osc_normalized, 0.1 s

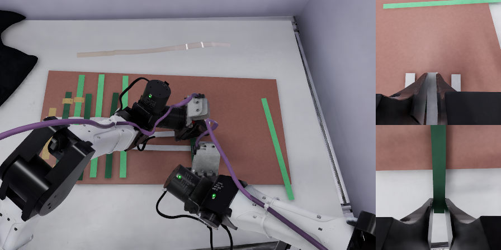R 167 -117 37, 42 -2 -91, -4 -100 1, 15. L 344 -150 52, -3 -96 -29, -100 2 4, 14. Camera 18 -1 847, 39 -12 -91, -4 -99 11

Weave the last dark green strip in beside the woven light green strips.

[0.000, 0.000, 0.000, 0.000, 0.000, 0.000, 1.00, -0.003, 0.000, 0.000, 0.000, -0.003, 0.003, 0.33]
